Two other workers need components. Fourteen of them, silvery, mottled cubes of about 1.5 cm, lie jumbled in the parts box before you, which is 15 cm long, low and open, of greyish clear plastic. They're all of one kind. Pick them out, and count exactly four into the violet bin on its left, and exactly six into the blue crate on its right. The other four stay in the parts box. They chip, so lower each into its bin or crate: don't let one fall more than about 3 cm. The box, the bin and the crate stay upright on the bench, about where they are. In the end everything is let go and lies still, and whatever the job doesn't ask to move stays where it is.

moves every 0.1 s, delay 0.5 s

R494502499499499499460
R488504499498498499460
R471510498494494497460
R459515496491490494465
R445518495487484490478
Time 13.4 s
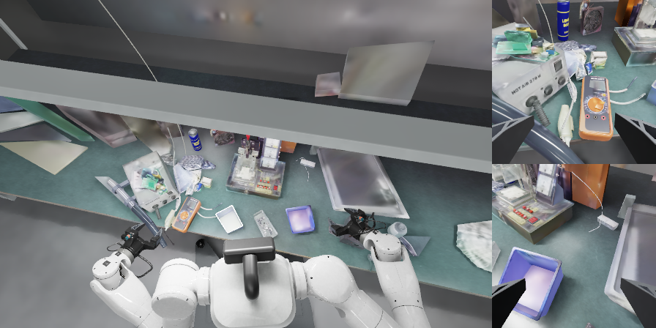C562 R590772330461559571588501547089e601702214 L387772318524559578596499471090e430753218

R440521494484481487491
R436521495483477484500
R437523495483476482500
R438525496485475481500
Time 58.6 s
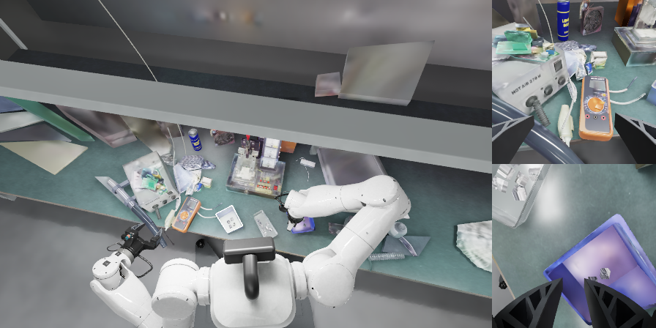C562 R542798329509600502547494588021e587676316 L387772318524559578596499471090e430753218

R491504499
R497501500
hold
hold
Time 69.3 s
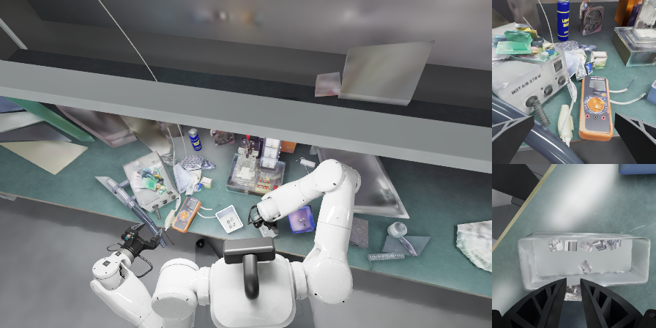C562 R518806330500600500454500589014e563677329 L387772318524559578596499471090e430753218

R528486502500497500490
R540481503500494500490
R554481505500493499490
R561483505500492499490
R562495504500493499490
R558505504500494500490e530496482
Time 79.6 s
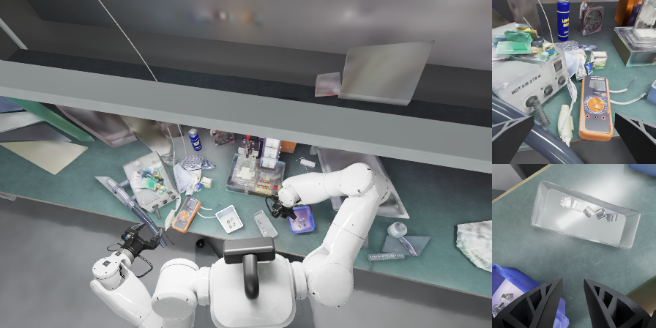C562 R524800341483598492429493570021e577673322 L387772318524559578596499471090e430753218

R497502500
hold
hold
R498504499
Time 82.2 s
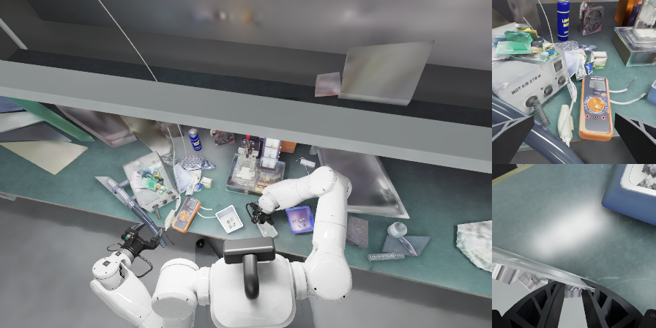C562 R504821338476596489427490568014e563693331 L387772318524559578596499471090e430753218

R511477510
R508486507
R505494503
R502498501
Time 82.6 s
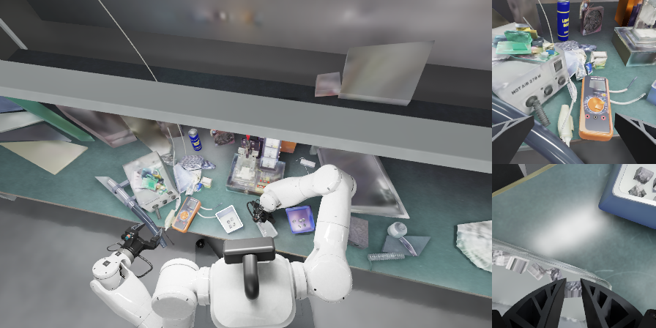C562 R506814339476596489427490568014e565688330 L387772318524559578596499471090e430753218

hold
hold
R507496498
R513493497501500498490
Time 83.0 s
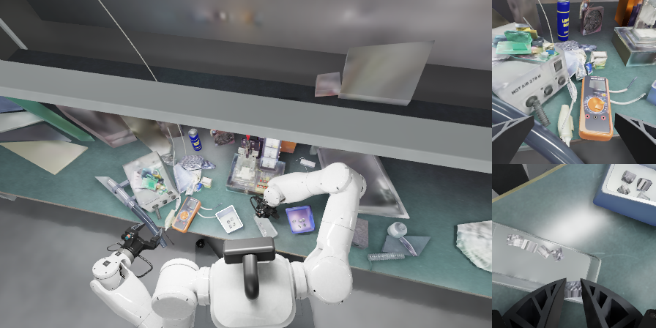C562 R510807342476596489427490568014e569683328 L387772318524559578596499471090e430753218

R528485494502502496490
R540478491503503494490
R554479488504504491490
R561482485505504489490
R562493483504505489490
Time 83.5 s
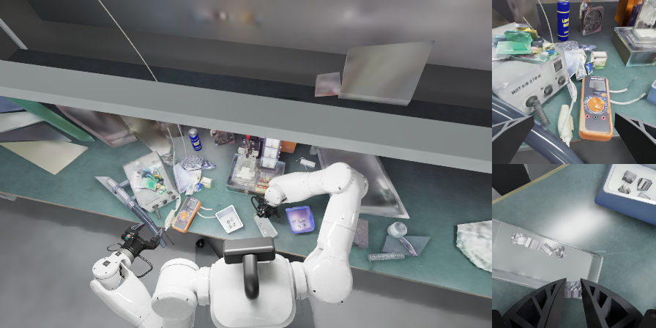C562 R512806342477597490427490568014e572680327 L387772318524559578596499471090e430753218

R559503483504505490490e528494480
R546524487502504493490e519514494
R531540489500503496490
R517546495
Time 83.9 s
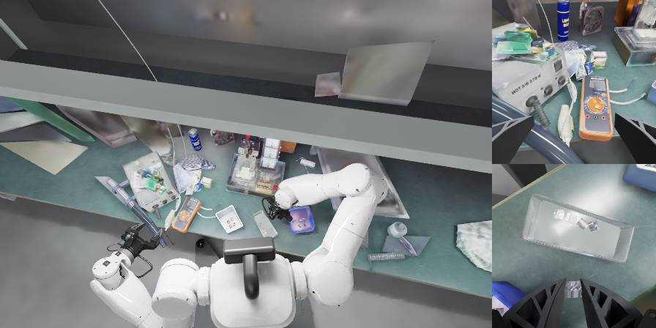C562 R532798337489599496430495571014e581672320 L387772318524559578596499471090e430753218

R507545498
R501532501
R501521501
R500509502501500500514
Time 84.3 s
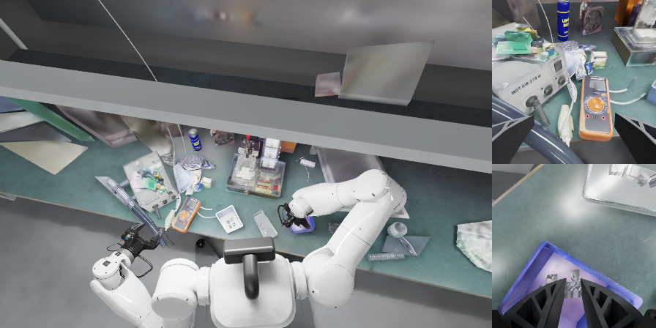C562 R551806331499600500433499574014e587673316 L387772318524559578596499471090e430753218

R500503502501500500507
R499500502500500500505
hold
hold
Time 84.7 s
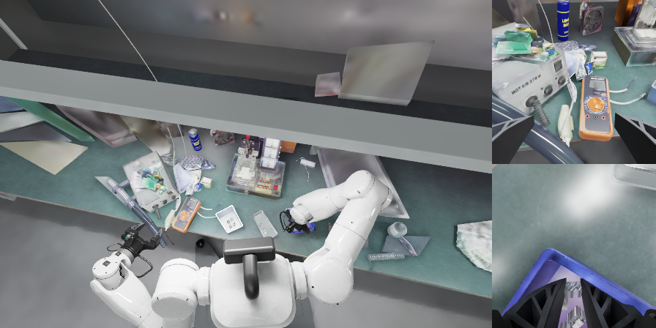C562 R553820330500600499434501575014e586683321 L387772318524559578596499471090e430753218

hold
hold
R500493501
R500486500
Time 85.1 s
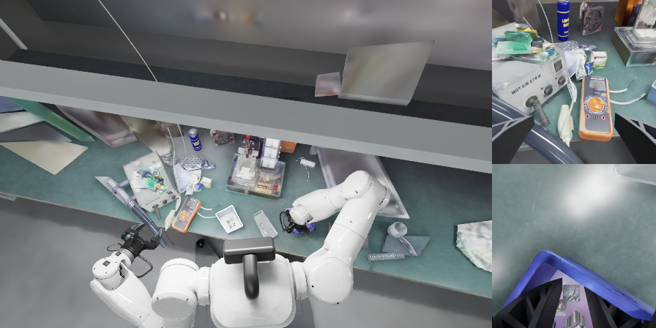C562 R553821330500600499434501575021e585685321 L387772318524559578596499471090e430753218

R500469499
R500455498
R502445503
R506441505
R515451515
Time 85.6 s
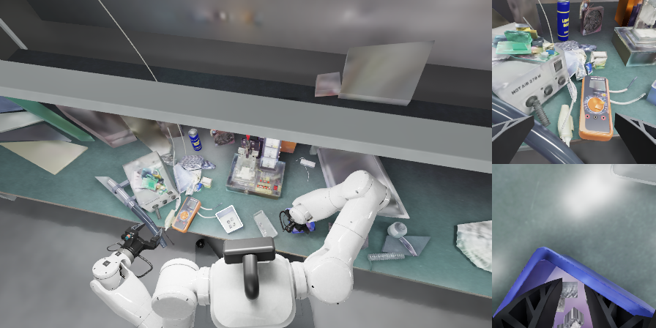C562 R552818331500600500434500575021e586681319 L387772318524559578596499471090e430753218

R523462523e520480469
R522477521e515491478
R514486515
R507494506
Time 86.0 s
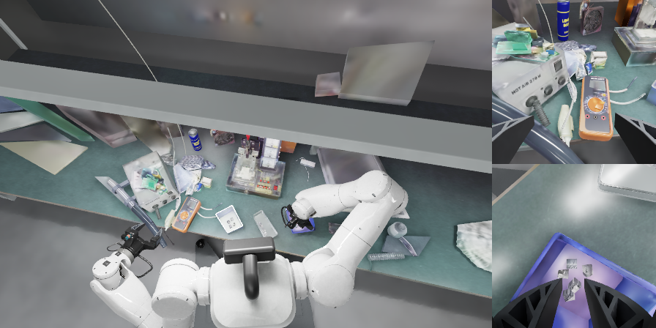C562 R554797332501600499433501575021e591669312 L387772318524559578596499471090e430753218

R503498503
hold
hold
hold
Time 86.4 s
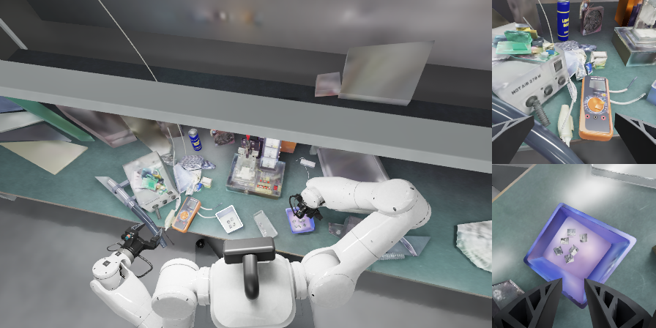C562 R561786338500600499433501575021e596661303 L387772318524559578596499471090e430753218

hold
hold
hold
hold
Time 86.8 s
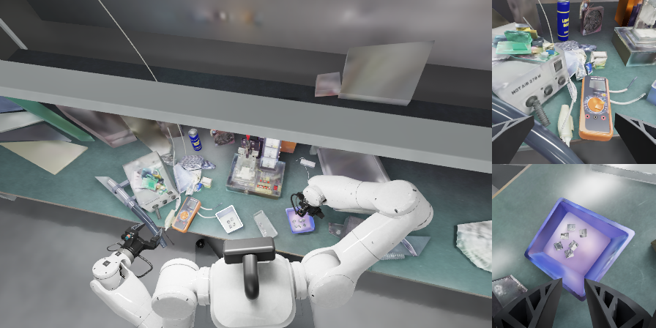C562 R562786339500600500434500575021e596661302 L387772318524559578596499471090e430753218

hold
hold
hold
hold
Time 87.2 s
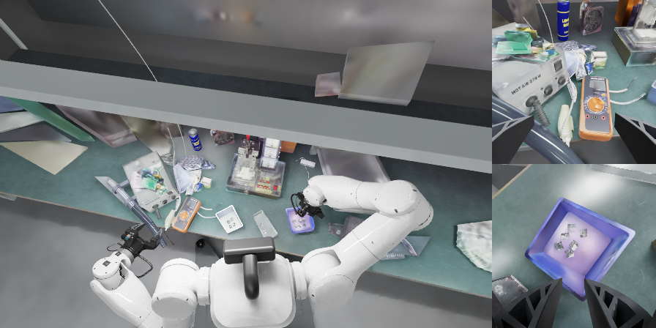C562 R562786339500600499434501575021e596661302 L387772318524559578596499471090e430753218

hold
hold
hold
hold
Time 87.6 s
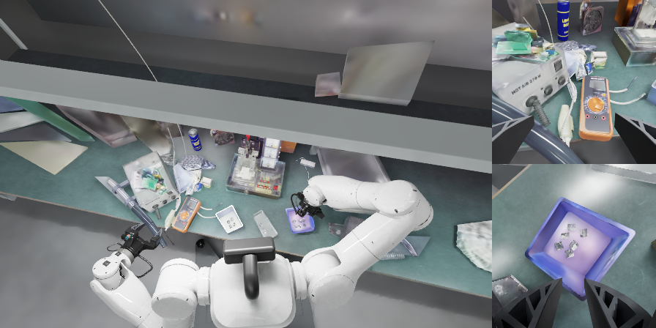C562 R562786339500600499434501575021e596661302 L387772318524559578596499471090e430753218

done
